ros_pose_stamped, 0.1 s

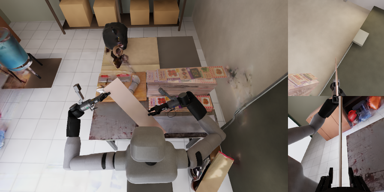R 320 -9 259, -26 92 -30, 82 4 -57, 33. L 403 255 401, 28 -90 34, -83 -5 56, 3. Camera -122 25 1222, 52 0 -86, -2 -100 -2
right_pose: {position: {x: 0.3204, y: -0.0091, z: 0.2590}, orientation: {x: -0.666, y: -0.455, z: -0.188, w: 0.560}}
right_gripper: {position: 0.0332}
left_pose: {position: {x: 0.4028, y: 0.2553, z: 0.4007}, orientation: {x: 0.547, y: -0.177, z: 0.473, w: 0.668}}
left_gripper: {position: 0.0026}

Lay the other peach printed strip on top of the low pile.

right_pose: {position: {x: 0.3158, y: 0.0007, z: 0.2569}, orientation: {x: -0.664, y: -0.458, z: -0.190, w: 0.559}}
right_gripper: {position: 0.0000}
left_gripper: {position: 0.0000}
